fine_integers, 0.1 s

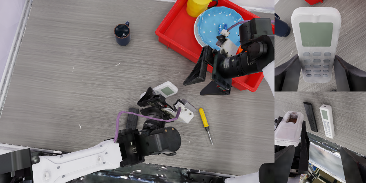R 314 -163 188, -2 55 -84, -16 -83 -54, 71. L 279 -49 144, 92 -21 -34, -37 -77 -52, 49. Camera 145 1 756, 22 2 -98, 13 -99 0
31431,-16313,18760,-25537,1980,871,7082,27890,-4898,14386,-22131,9561,-16699,4851

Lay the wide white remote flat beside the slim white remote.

32238,-20615,18238,-27045,1697,-2372,7164,25103,-5298,12858,-24602,7920,-13638,3385
